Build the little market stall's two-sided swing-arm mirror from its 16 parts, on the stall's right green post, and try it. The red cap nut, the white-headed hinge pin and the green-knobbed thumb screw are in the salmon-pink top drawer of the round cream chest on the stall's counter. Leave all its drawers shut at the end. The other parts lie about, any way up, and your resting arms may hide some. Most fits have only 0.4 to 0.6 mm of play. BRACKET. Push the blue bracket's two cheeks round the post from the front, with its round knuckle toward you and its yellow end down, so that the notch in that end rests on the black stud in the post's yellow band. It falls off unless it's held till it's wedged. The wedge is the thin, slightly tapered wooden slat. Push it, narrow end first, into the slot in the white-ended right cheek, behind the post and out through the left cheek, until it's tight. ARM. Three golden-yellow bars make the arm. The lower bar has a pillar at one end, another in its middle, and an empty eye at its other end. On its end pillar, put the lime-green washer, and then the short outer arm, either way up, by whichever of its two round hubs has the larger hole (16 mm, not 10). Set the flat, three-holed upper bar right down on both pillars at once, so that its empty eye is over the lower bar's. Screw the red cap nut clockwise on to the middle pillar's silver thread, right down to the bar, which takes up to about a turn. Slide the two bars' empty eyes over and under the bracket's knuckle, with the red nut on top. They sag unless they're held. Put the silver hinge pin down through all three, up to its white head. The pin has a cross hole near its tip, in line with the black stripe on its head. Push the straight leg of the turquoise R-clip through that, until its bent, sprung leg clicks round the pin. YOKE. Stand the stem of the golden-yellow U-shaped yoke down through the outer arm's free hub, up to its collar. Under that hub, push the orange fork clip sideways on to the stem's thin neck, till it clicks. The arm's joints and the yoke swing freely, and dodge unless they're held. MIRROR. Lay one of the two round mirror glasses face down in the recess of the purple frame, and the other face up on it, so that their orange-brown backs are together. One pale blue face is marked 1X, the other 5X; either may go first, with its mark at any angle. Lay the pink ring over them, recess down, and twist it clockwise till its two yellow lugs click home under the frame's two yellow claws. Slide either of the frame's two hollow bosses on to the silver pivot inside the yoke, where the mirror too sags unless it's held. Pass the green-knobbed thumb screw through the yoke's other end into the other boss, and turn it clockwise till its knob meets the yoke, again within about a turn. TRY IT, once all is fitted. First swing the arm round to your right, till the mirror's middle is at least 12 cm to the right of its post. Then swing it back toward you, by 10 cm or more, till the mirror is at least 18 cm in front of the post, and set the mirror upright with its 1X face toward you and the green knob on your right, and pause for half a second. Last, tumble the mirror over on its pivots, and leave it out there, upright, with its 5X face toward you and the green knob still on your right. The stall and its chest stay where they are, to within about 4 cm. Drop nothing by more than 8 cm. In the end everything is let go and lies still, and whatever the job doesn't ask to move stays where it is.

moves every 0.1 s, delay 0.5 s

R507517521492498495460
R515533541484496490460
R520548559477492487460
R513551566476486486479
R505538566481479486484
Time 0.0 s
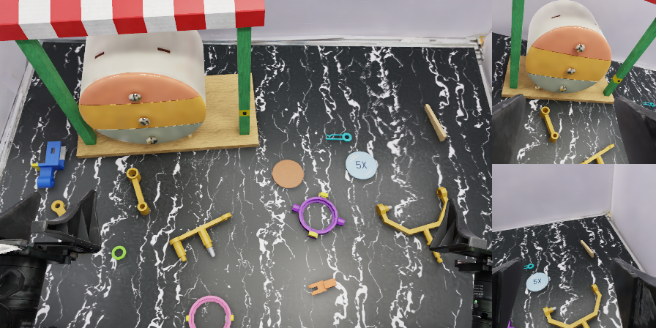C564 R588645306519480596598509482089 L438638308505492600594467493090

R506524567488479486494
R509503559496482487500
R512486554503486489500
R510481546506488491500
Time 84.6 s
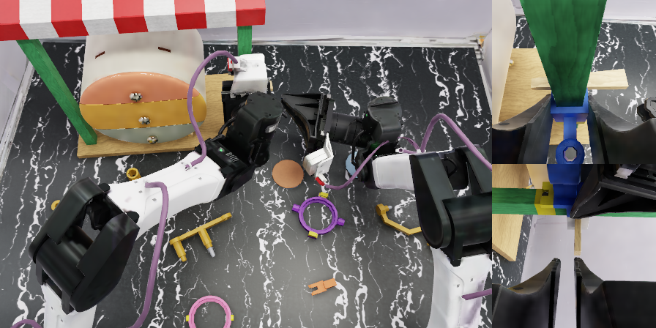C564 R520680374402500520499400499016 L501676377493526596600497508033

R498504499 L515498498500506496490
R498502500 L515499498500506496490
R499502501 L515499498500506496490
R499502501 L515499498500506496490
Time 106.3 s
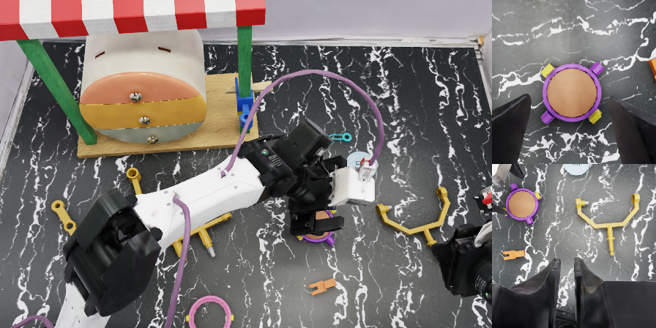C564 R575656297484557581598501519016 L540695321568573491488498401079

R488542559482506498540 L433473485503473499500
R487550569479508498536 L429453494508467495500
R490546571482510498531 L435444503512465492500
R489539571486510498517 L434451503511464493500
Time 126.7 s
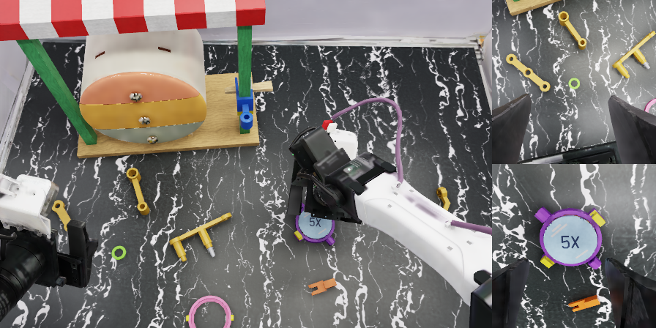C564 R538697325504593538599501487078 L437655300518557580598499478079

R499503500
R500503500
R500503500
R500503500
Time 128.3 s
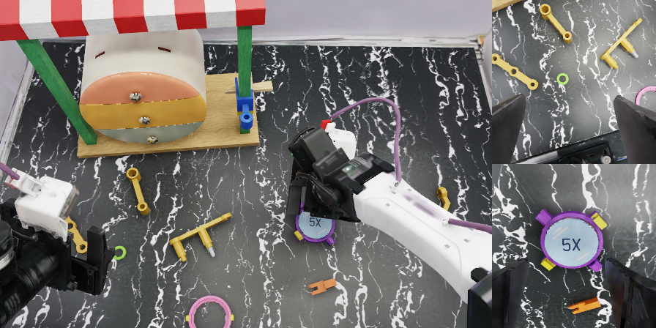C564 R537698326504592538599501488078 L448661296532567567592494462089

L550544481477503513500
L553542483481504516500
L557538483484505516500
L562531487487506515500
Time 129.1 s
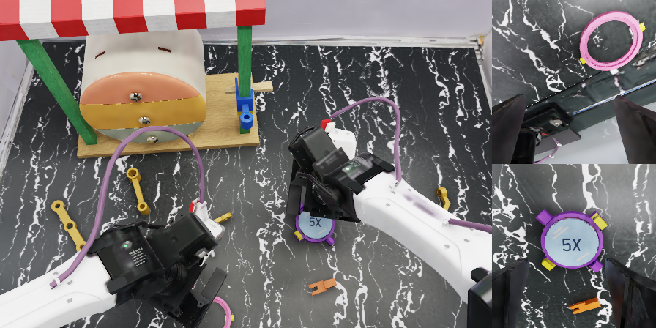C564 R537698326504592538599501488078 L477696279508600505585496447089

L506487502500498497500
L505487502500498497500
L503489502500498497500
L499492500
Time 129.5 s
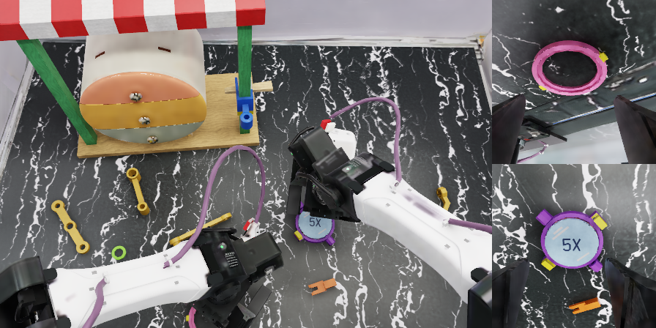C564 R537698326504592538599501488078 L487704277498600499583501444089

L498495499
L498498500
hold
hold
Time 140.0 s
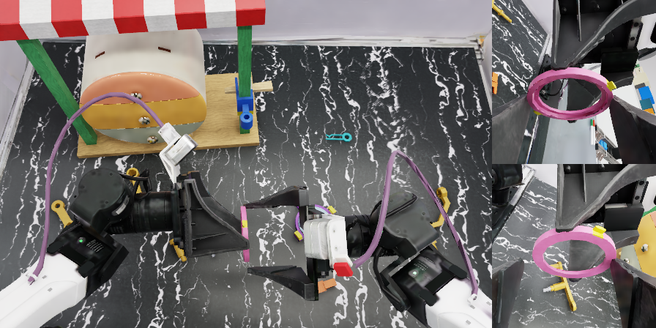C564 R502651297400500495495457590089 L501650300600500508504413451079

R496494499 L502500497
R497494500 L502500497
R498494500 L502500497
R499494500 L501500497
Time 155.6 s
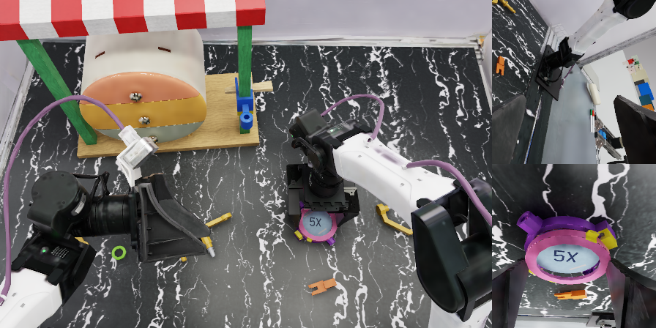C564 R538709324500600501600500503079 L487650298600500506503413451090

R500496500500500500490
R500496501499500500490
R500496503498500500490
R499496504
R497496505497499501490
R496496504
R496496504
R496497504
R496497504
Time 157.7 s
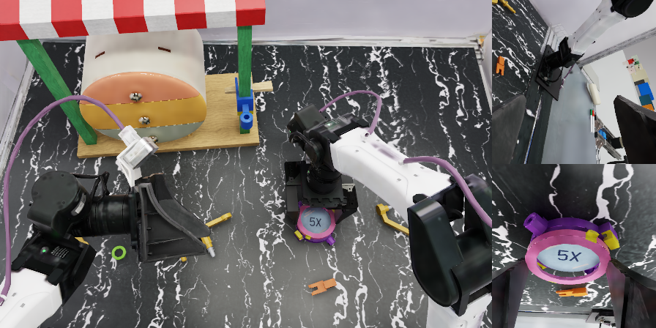C564 R537708325499600498600501504079 L487650298600500506503413451090

R500503500
R500504500
R500505500
R500505499
R500505499
R500505499
R501505498501501500490
R501506498503501500490
R501506498503501499490
R500504499505501500490
R500501501506501500490
R501502501507502499490
R501502501506502499490
R502502501505502498490
R502502501504501498490
R502502501503501498490
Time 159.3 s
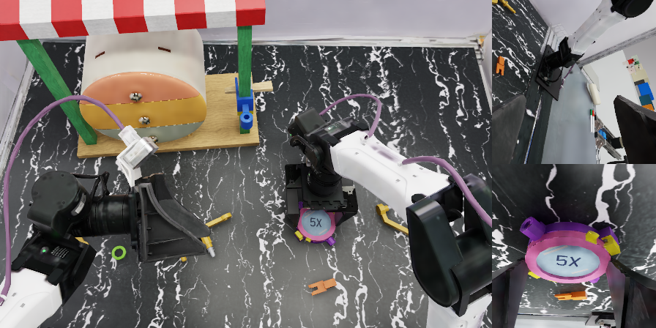C564 R538710324499600499600501504079 L487650298600500506503413451090

R502502501503501498490
R502502501503501498490
R502502501503501498490
R502502501503501498490
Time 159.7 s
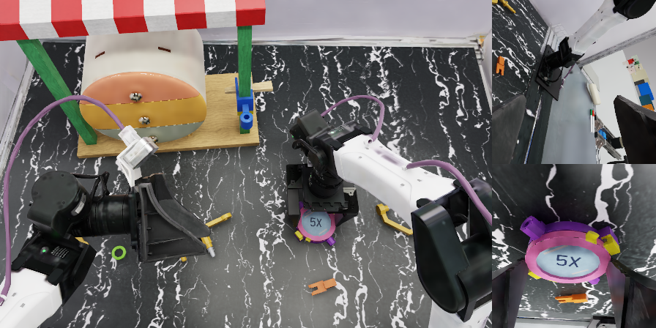C564 R538710324498600501600502503079 L487650298600500506503413451090

R502502501503501498490
R502502501502501498490 L519519503492488507500
R502502501502501498490 L538537506485476513500
R502502501502500498490 L552553509482466523500
R502502501502500498490 L552564516482459530500
R502502501502500498490 L546571528488454538500
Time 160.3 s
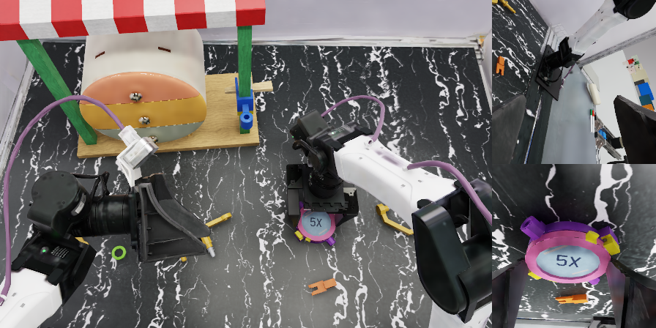C564 R538710324498600502600502502079 L487650298600500506503413451090

R502502501 L542568535496453542500
R502502501 L537562536507455544460
R502502501 L532556534516459544460
R502502501 L525549532523464542460
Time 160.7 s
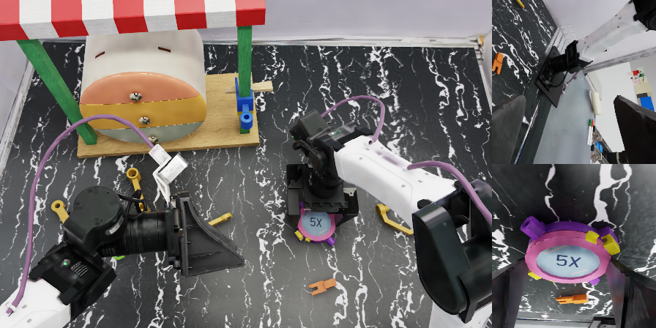C564 R538710324498600502600502502079 L504660293597517519523410464090

R502502501 L519544530527469540460
R501502501 L512535527528474534460
R502502501 L507527524529479530469
R502502501 L500516520525484522490
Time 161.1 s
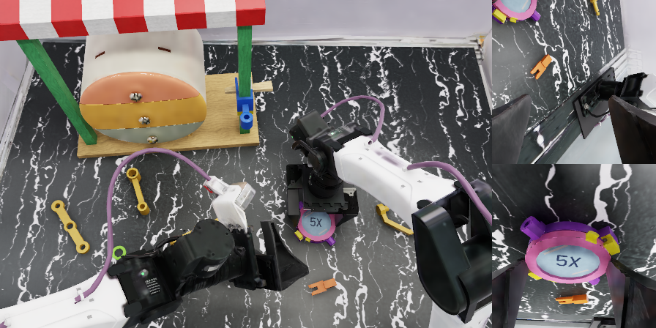C564 R538710324498600502600502502079 L524680295570555546569431478052

R502502501 L497508517521488517500
R502501501 L495503514517491513500
R501502501 L498502513516492512500
R502502501 L500504510515494512500
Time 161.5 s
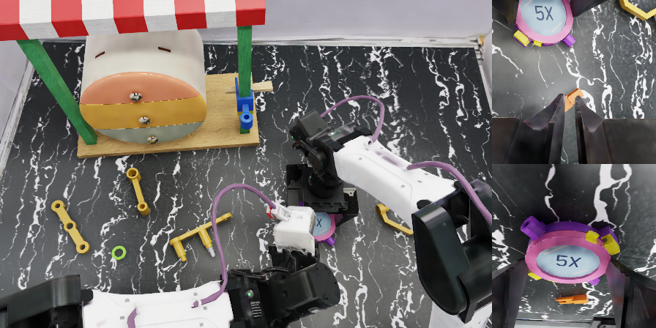C564 R538710324498600503600502502079 L535694298541560568590462480006

R502502501 L501507507514495512500
R502501501 L500507506514495512500
R502501501 L501506507514495512500
R502502501 L498502507511495509500
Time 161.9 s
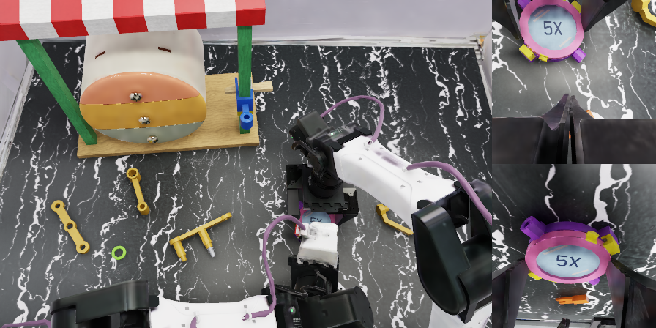C564 R538710324498600503600501502079 L538699301526552581596479483000

R501501501 L494499506508496507500
R502502501 L491496505506496505500
R502502501 L492495505505497503500
R502501501 L493496504504497502500
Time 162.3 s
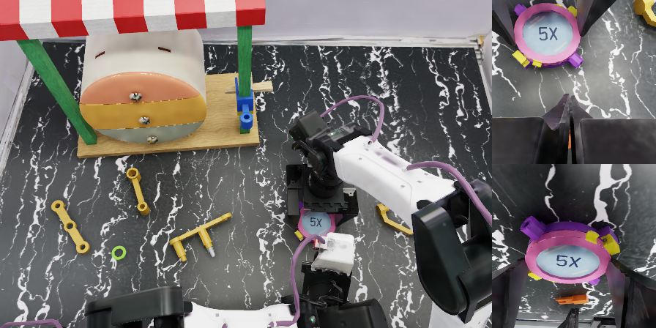C564 R538710324499600503600501502079 L542703302519544588598491483000

R502501501 L493497504504497502500
R502502501 L494498503503498502500
R501502501 L495499502
R502502501 L497500501
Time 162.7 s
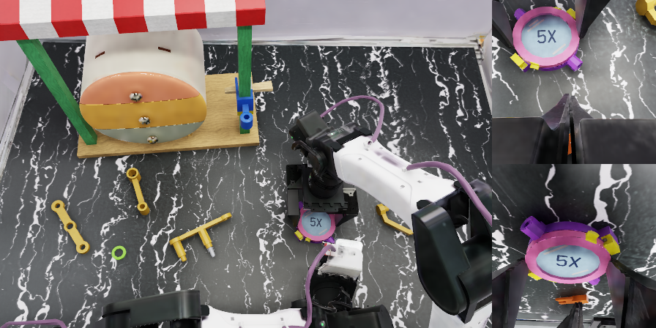C564 R538710324499600503600501502079 L542703302516541590599496484000

R502501501 L498501500
R502501501 L498501500
R501501501 L499502500
R502501501
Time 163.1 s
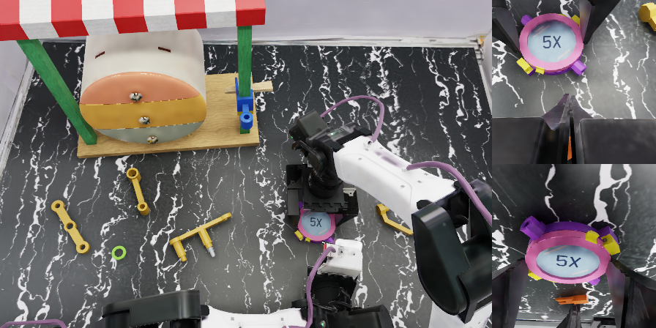C564 R538710324499600503600501502079 L541702303514538591599497486000

R502502501
R502502501
R502501501
R501501501
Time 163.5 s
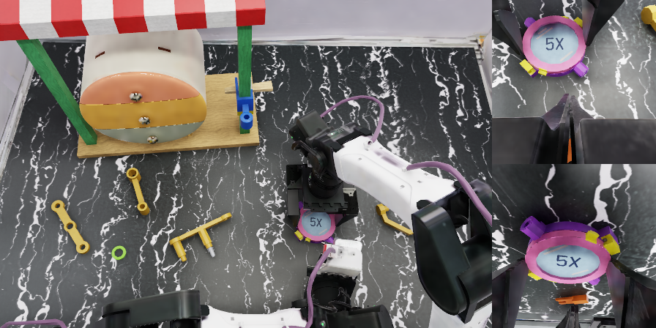C564 R538710324499600503600501502079 L540702303514538592599498486000

R501501501
R502501501
R502501501
R501501501
R501501501
R501501501
R501501501 L499507506
R501501501 L498511511
R502501501 L499514514499499499500
R501501501 L501511513
R501501501 L502510513
R501501501 L503509511
R501501501 L504508510
R502501501 L503510510
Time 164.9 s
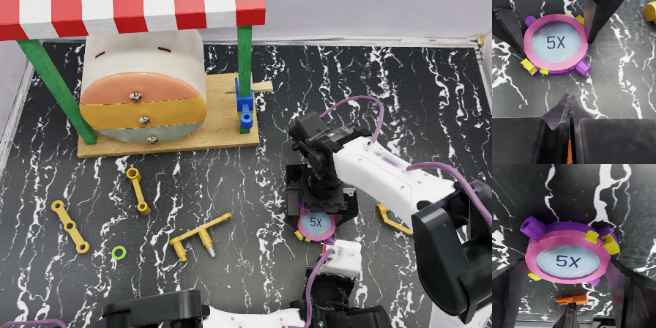C564 R538710324499600503600501502079 L540704304514538592599500486000

R501501501 L502510511
L502509511
R501501501 L503508511
R501501501 L503506508
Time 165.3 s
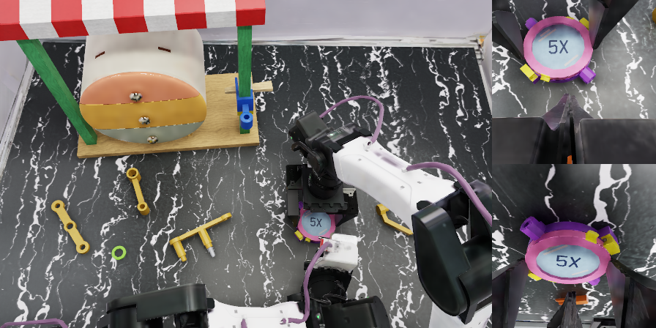C564 R538710324499600503600501502079 L540706307513538592599499487000

R501501501 L503505506
R501501501 L503504504
R501501501 L502503503
R501501501 L502503503
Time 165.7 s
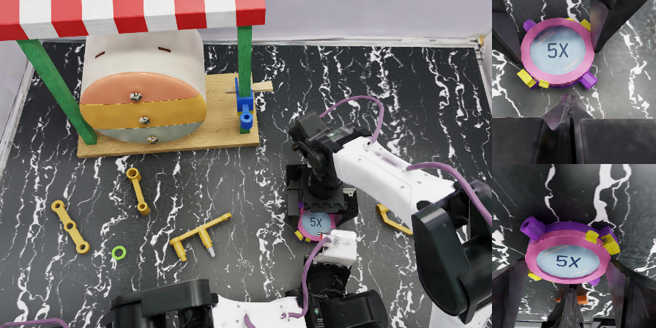C564 R538710324499600503600501502079 L540708309512538592599499487000

R501501501 L502503503
R501501501 L501503503
R501501501 L501503502
R502501501
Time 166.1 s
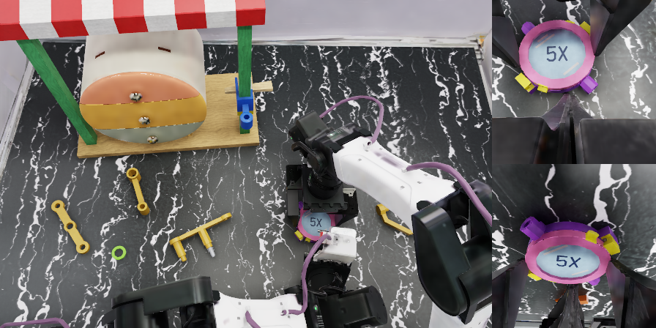C564 R538710324499600503600501502079 L540708310513538592599499487000

R501501501
hold
R501501501
R502502501500505499490
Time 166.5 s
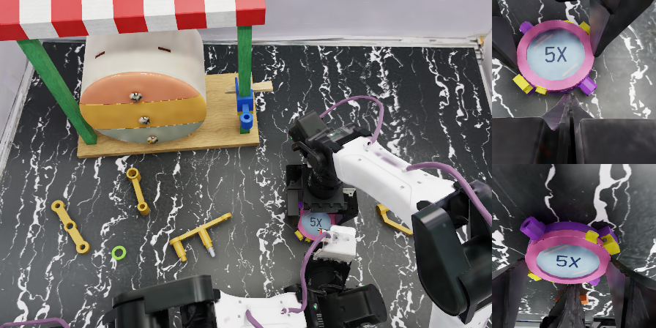C564 R538710324499600503600501502079 L540709311513538591599498487000

R502502501499510499490
R503502501499516499490
R502502500499521500490
R501502500499524501490
R501502500499526501490
R502502501499527501490
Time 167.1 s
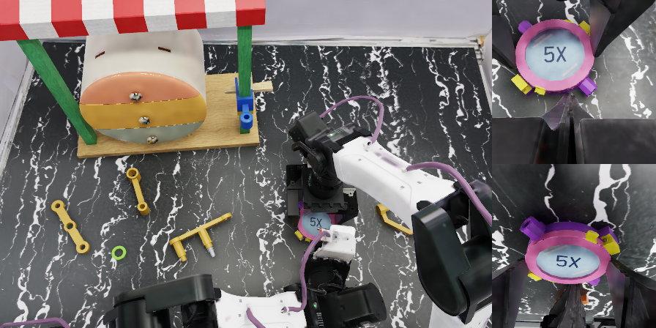C564 R538710324500600503600500501079 L540709311513539591599498487000

R502502500499527501490
R501502500499527501490
R501502499499527501490
R500502500499527501490
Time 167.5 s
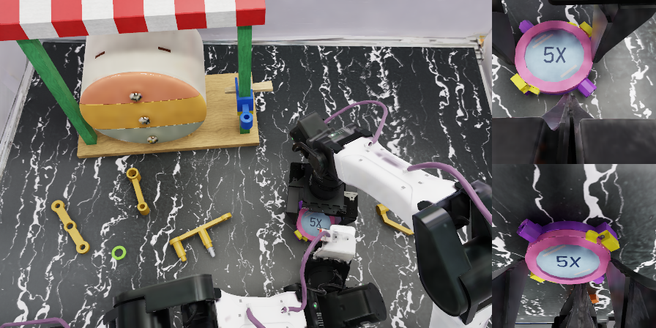C564 R538710324501600503599500484079 L540709311513539591599498487000

R500502499499527501490
R500502500499527502490
R501502500499527502490
R500502500499521501490
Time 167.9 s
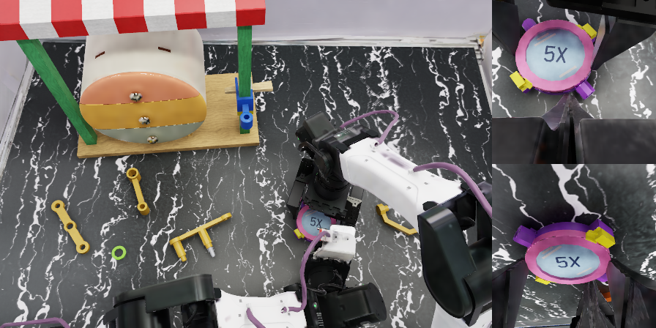C564 R538710324502600503593500462079 L540709311513539591599498487000

R499502500499514501490
R499502500499509501490
R499502500499506501490
R499502500499505501490
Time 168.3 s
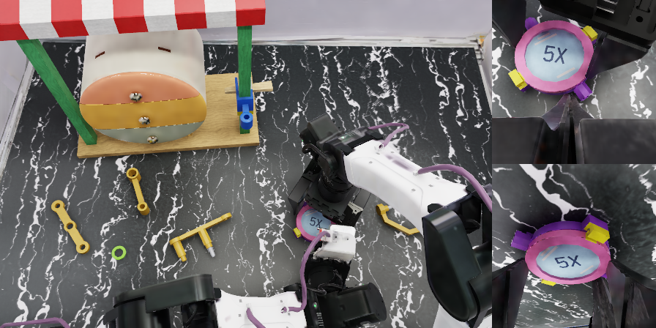C564 R539710324502600503582500443079 L540709311513539591599498487000

R499502500499505501490
R499502500499505501490
R499502500499505501490
R499500500500502501514 L499492490
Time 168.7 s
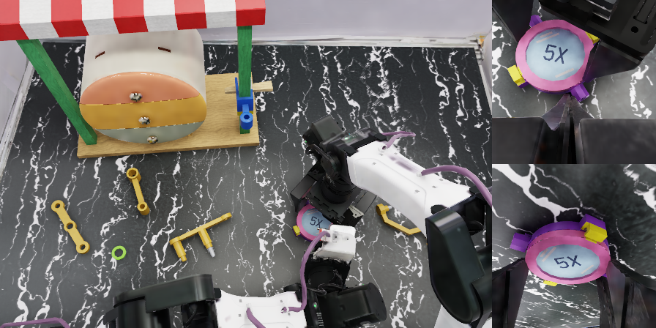C564 R539710324503600503577500436079 L540709311513539591599498487000

R500499500500500500511 L499485479
R500499500500499500511 L487478476500497500538
R500497500 L477471473500494499538
R499491500 L452469489500486499531
R499486499 L429471506502478498500
R499477499 L410476516502472500500
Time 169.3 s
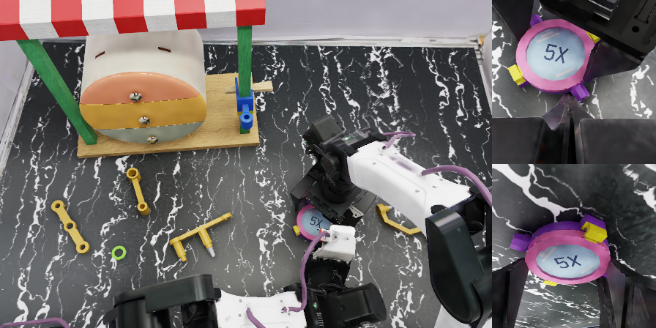C564 R539710324503600503577500436088 L540709310512539591599498487000

R499469501 L400483521503470502500
R499461501 L398485521502469502500
R498457501 L398485517503470502500
R499464499 L400483515503471502500
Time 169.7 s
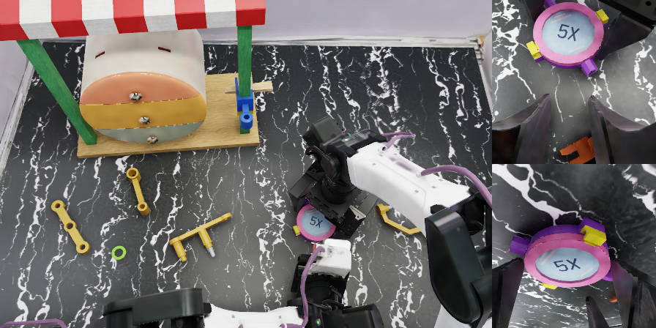C564 R539711324503600503577500436089 L535705303509541591600498491038

R500473497 L401481514503471502500
R501482496 L428483509503480502500
R500485496 L456485504503488502500
R499485498 L480488499503496502500
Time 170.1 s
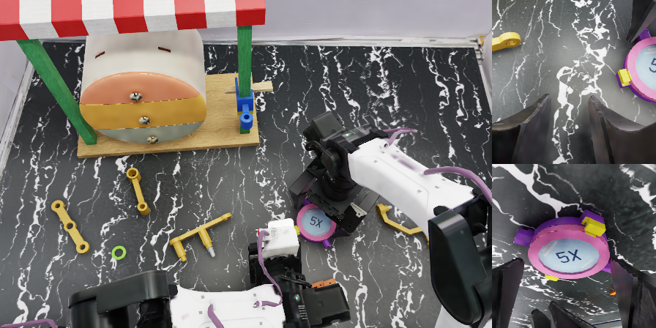C564 R539706325503600504577500436089 L507703311480542589597498523038

R499486500 L489490497502499503500
R498489500 L490491497502500503500
R499494500 L490491498502500503500
L492491498501501503500
